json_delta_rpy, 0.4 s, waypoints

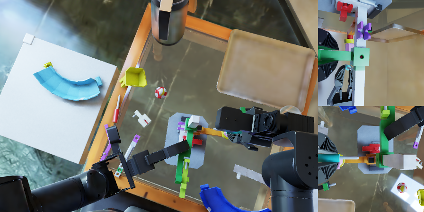R 336 -140 167, -4 26 -96, 99 17 1, 15. L 262 -27 125, 65 -76 -3, 1 -3 100, 18. Camera 172 16 1086, 18 6 -98, 31 -95 0

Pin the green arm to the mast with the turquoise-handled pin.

{"right": {"position": {"x": -0.3, "y": 35.3, "z": -12.1}, "rotation": {"roll": 1.0, "pitch": -0.1, "yaw": 0.5}, "grip": 0.00}, "left": {"position": {"x": 0.0, "y": -0.1, "z": -0.2}, "rotation": {"roll": 0.1, "pitch": 0.0, "yaw": 0.0}, "grip": 0.00}}
